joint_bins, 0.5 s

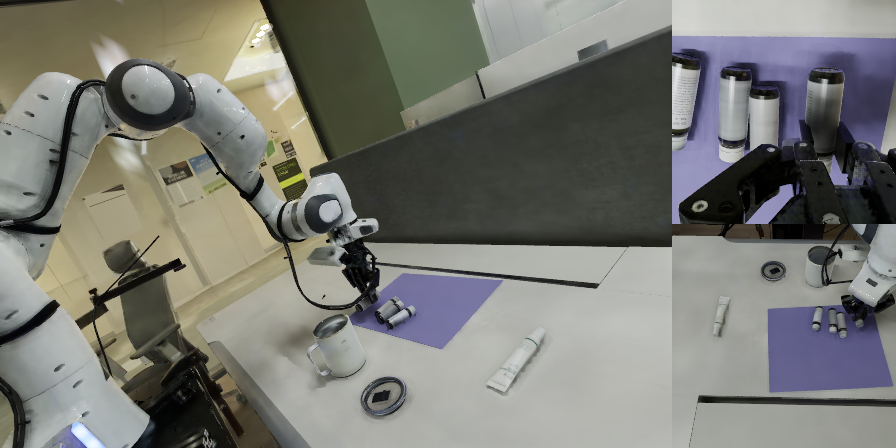R joints -8 49 12 -108 -18 153 13, 601 56 45, -2 1 -100, -4 100 1, 22. Camera 169 -671 429, 49 85 -19, 76 -53 -39

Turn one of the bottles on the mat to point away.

129 135 127 132 128 131 129 0
